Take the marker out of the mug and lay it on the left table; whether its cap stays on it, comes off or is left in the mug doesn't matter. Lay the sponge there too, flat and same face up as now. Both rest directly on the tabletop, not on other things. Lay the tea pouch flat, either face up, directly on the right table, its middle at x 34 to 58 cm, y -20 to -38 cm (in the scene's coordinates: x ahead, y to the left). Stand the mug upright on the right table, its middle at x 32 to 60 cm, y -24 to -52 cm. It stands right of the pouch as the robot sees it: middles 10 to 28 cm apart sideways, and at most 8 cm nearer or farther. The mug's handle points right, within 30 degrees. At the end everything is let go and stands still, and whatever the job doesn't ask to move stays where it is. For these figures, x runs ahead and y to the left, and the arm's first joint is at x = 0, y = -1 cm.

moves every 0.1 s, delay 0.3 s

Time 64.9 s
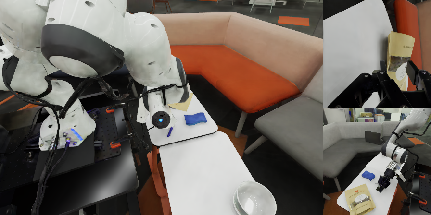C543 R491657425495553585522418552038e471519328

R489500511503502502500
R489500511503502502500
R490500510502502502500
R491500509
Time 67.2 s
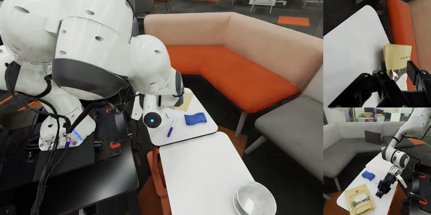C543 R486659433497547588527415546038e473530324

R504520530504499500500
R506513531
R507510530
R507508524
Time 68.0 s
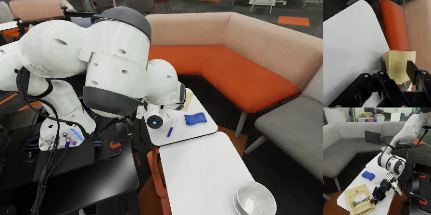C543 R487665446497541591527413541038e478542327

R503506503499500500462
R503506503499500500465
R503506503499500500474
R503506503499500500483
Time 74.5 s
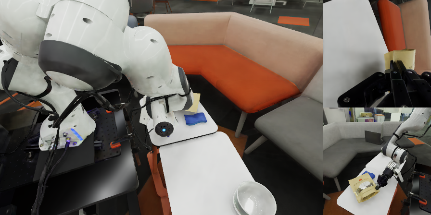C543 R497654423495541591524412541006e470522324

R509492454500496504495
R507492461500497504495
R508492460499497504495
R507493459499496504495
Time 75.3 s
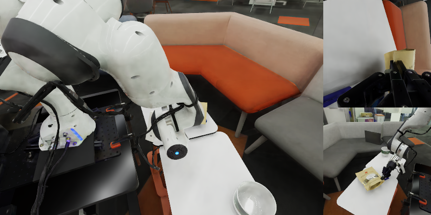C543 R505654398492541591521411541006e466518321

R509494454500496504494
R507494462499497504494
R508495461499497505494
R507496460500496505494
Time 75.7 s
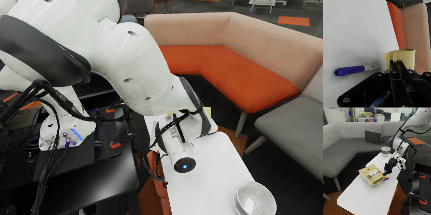C543 R508654388490540591520411541007e465518319

R509497455500496505494
R508498463500497505494
R508500461500497505494
R508501460500497505494
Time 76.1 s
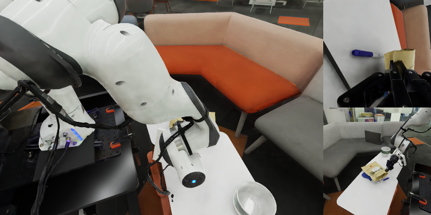C543 R511653376488541591519411542007e464519318

R510502455501496505493
R509502463501497505493
R510503461501497505494
R510504459500497505494
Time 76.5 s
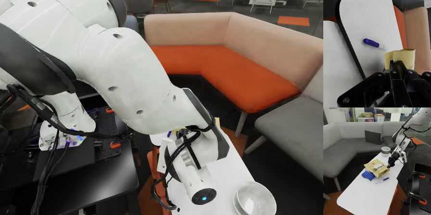C543 R514653365487541590518411542007e464521316

R511504454500497505493
R509503462500497505493
R509505460500497505494
R510507458500497505494
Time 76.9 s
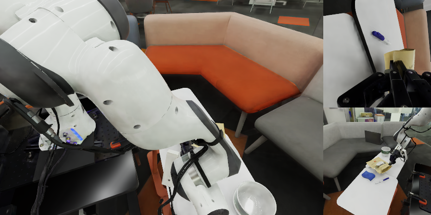C543 R518653352485540590517411542007e464527313

R511508456500497506493
R509508461500497506493
R507514469500498505494
R504519478499498505493
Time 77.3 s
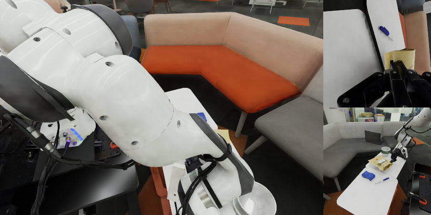C543 R521654341483539590516411542007e465533311

R502521484499498505494
R500519487499498506494
R500516489499499506493
R499513490499499505494
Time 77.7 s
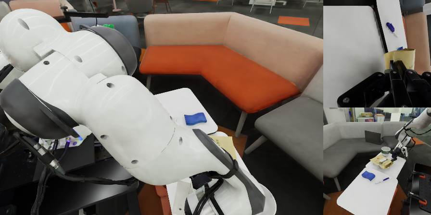C543 R523658336482539590516411542007e465540309

R499511491499499505493
R498510492498498505493
R497510493498498505494
R497509494498498505493
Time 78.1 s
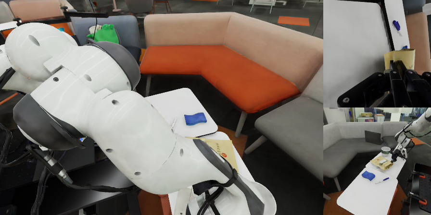C543 R524662335482538591516410541007e466545309

R497506494498498505539
R497504494498499505539
R497502494498499505537
R497501494498499505529
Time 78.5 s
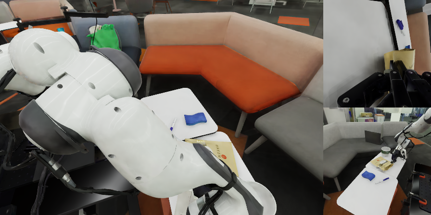C543 R524665335482538591516410541008e466548308

R497501494498498505520
R496501495498498505512
R497501495498499504500
R499501498499500503500
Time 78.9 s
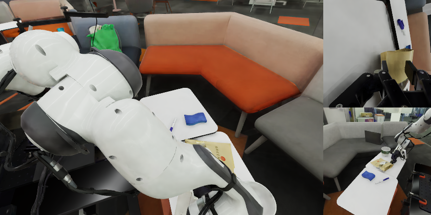C543 R524665334482538591516410541042e466549308

R499501499
hold
hold
hold
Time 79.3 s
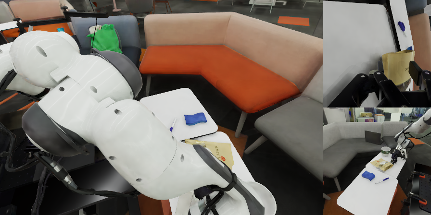C543 R523665333480539590519412543046e466549308

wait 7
R500498488
R499497476
R499483472
R499471472
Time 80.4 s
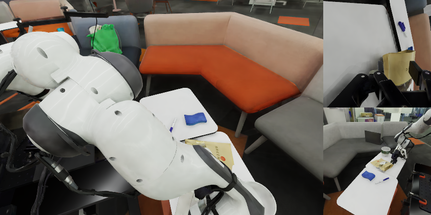C543 R523665333479539590520412542046e466550308

R499456478496500500540
R499443484491499499540
R499432490485499498540
R496425494479498497531
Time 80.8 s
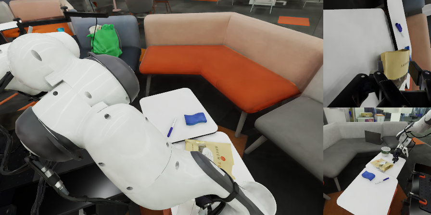C543 R523658324481539590519411542053e464544307

R492433497478499497523
R488443500479499497514
R485465504484500498506
R483484504489501499500
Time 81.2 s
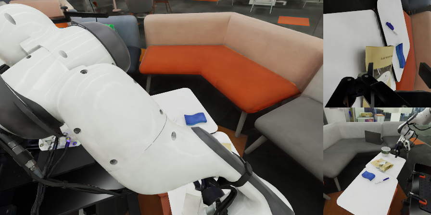C543 R527639320482552583515418555085e461528310

R484499504493501500500
R486505502496501501500
R490507501497501500500
R493505500497501500500
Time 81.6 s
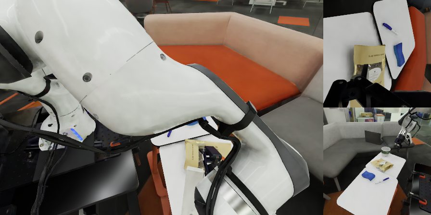C543 R525631321482559579514422561088e458515314

R495502500497500499500
R497498501
R499496502
R500496501
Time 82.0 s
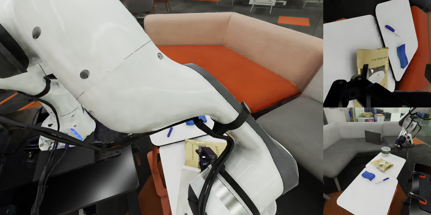C543 R523633321482560578516424563088e458513315

hold
hold
R501502500
R502502501
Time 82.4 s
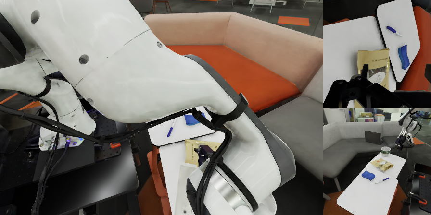C543 R523632321482562576515425565088e458511316

R503502501
R503501501
R503502500
R502502500
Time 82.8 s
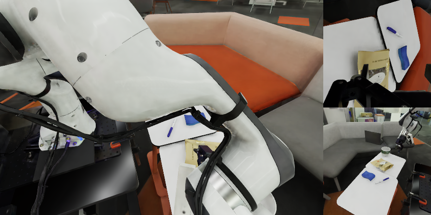C543 R522632321482562576514425564088e457511316

R502502500
R502502500
R502502500
R502501499
R502500499
R502500499
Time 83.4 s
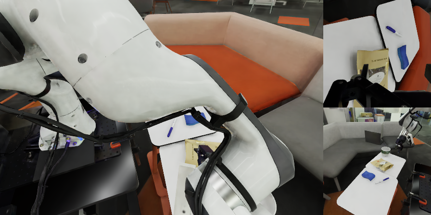C543 R523632321482562577514424564088e458511316

R502499499
hold
hold
hold
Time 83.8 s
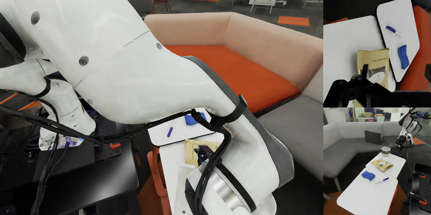C543 R523632321482562577514424564088e458511316

hold
hold
hold
hold
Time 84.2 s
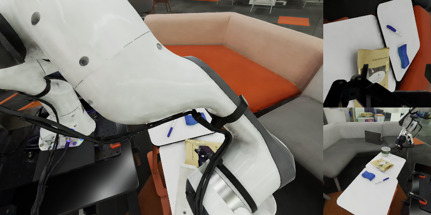C543 R523632321483562577514424564088e458511316

hold
hold
hold
hold
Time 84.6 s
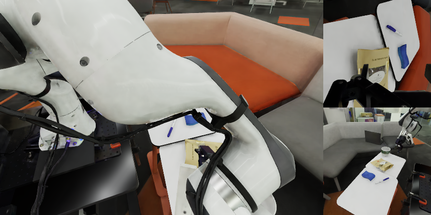C543 R523632321483562577514424564088e458511316

hold
hold
hold
hold
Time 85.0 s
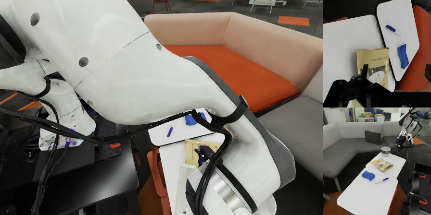C543 R523632321483561577514424564088e458511316

done
